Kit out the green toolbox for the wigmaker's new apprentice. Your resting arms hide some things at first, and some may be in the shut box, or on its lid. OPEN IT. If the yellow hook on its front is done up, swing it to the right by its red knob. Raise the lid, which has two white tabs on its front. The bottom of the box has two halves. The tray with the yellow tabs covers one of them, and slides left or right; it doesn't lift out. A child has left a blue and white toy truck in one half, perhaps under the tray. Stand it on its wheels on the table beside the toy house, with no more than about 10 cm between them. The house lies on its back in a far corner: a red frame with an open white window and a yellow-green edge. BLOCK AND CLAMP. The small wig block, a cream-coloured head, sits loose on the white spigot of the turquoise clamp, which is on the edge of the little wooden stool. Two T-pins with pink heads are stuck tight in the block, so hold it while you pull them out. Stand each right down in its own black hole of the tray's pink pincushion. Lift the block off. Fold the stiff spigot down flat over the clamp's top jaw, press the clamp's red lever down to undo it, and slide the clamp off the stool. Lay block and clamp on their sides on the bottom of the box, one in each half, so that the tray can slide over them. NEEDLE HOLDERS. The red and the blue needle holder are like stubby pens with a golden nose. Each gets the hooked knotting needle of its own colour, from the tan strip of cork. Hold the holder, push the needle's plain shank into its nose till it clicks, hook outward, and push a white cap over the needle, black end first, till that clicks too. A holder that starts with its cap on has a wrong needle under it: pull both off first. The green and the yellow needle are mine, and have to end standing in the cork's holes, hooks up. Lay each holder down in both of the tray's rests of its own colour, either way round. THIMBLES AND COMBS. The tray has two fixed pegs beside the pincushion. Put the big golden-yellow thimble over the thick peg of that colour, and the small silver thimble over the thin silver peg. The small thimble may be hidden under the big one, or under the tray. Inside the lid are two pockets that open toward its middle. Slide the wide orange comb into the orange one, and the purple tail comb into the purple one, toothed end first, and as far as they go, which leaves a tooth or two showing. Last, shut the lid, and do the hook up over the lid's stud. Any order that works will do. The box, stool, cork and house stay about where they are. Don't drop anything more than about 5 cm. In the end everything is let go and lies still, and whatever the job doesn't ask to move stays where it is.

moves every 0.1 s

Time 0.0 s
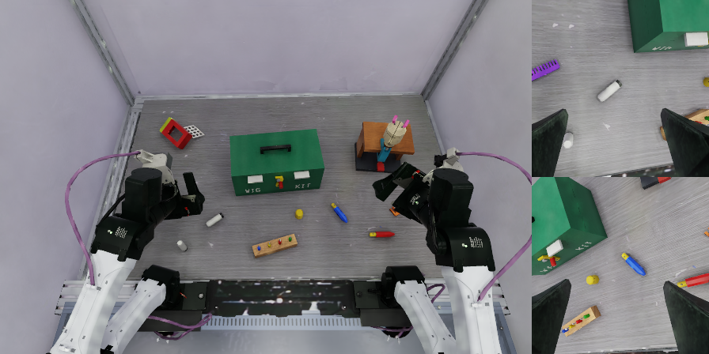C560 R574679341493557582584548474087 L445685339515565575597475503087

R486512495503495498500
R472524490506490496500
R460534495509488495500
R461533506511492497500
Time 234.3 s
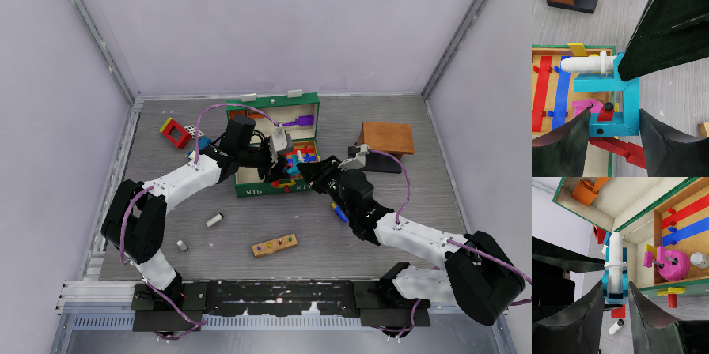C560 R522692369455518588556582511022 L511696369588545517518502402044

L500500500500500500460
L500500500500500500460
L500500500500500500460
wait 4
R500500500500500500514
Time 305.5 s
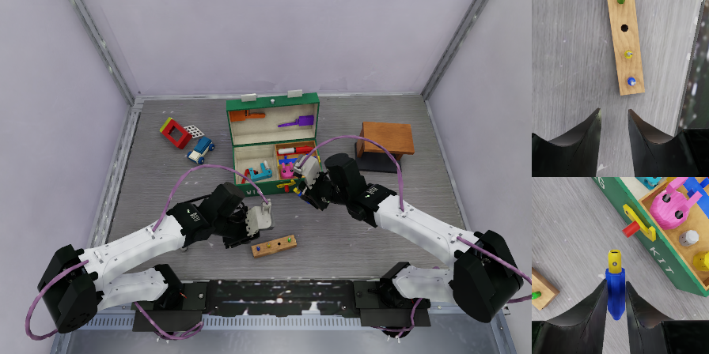C560 R520707354433560544550492586016 L484715324559580513517503402024

R428454513529473519490 L523511486497516497500
R443458512524479516490 L517505489497512496500
R455459510521484514490 L513501491498508495500
R470463509516489511490 L509498493498505495500
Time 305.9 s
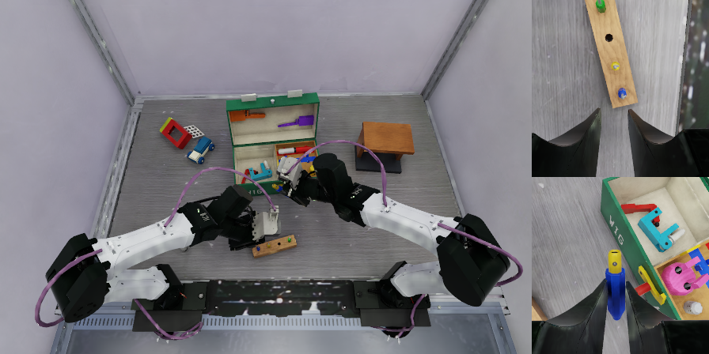C560 R506702357420546539535483592016 L487718322560580507509502400024

R479468507513493508490 L507497494498504496500
R485474505510495506490 L506498493498504496500
R487479504508495505490 L505498493498504497500
R488480503507496504490 L505499494498503497500
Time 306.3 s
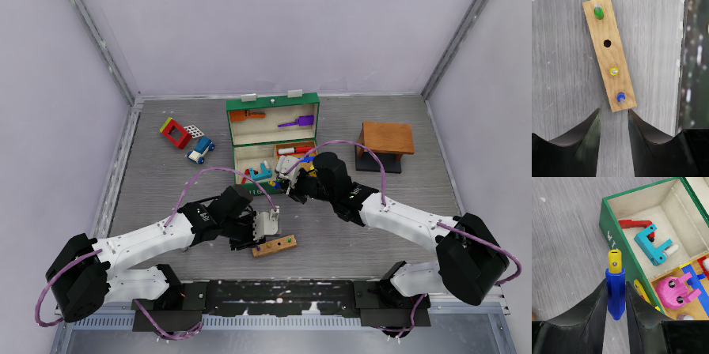C560 R504700357418542540534480592016 L488717322562578505507501400024

R489481503507496504490 L503500495498503498500
R490484503506496503490 L501500497
R493489501504497502490 L500501498
R497496500 L498502499
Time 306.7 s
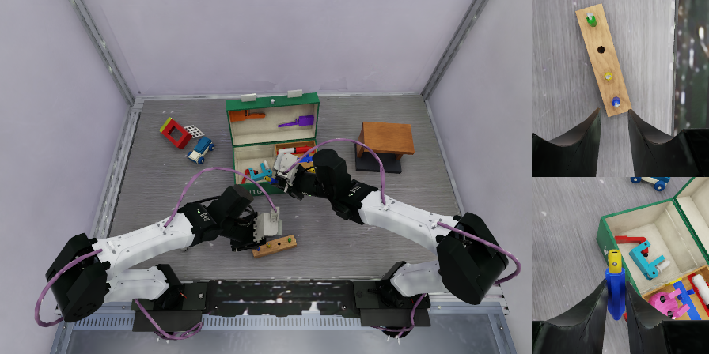C560 R501695358416537539532475592016 L489717321564577503504500400024

L498502500
R501502499 L498502501
R501502500 L498502500
R501502500 L498502500
R501502500 L498502499
R501502500 L498502500
R501502500 L498502500
R501502500 L499502500
L499502499
L499502499
L499508499
L499515499500501501500
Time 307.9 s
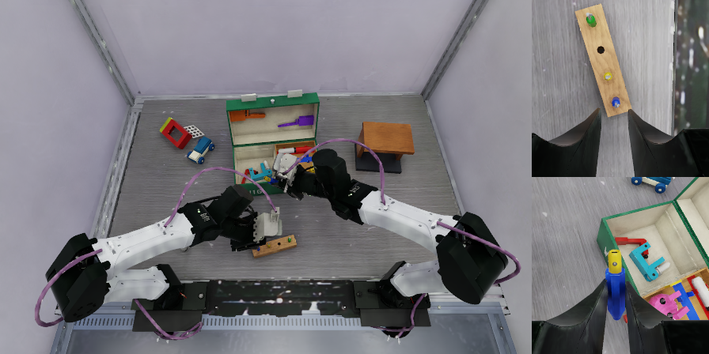C560 R501695358415537539531475592016 L489717321563577503504500400024

L499521499
L500524500
L502519501
L504515503
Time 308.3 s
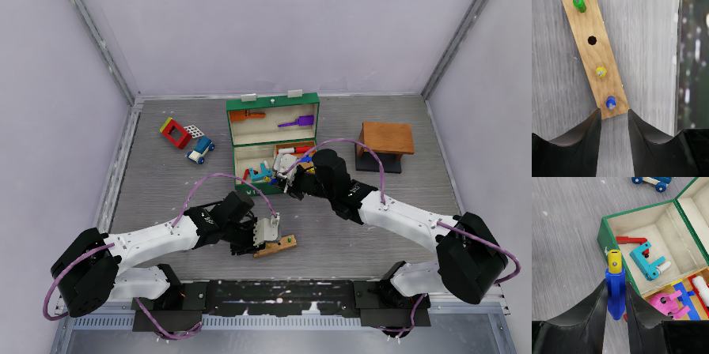C560 R501695358415537538531475592016 L488724320561579501504498400024

L505510503502500497500
L504508503502500497500
L503506502
L503505502
